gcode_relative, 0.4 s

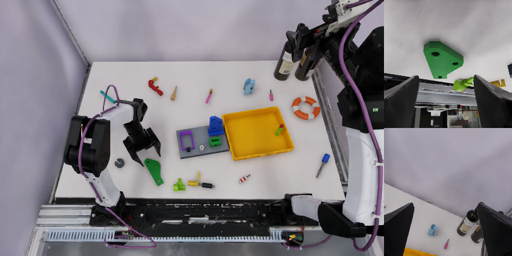R 327 -245 566, 94 34 8, 30 -92 26, 84. L 214 205 44, -23 -15 -96, 53 -85 0, 66. Camera -170 12 970, 49 3 -87, 1 -100 -3

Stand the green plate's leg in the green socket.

T2 G91 G1 X-5.5 Y-2.7 Z-10.0 A0.5 B0.1 C-0.3 S65.9
